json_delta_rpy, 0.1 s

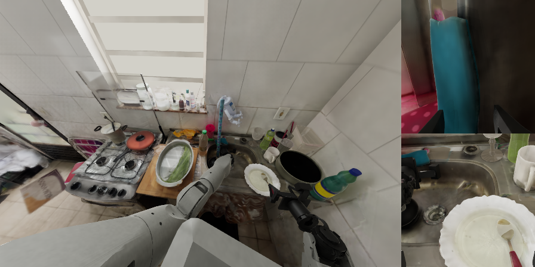R 466 -175 247, 84 34 -42, 35 -93 -7, 89. L 792 181 11, 82 46 -33, -31 -12 -94, 35. Base. Head 25 46. Camera 128 79 794, 65 30 -70, 43 -90 0

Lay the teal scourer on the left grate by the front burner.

{"left": {"position": {"x": 2.5, "y": 1.5, "z": 0.0}, "rotation": {"roll": 0.1, "pitch": -0.1, "yaw": 0.0}, "grip": 0.40}}
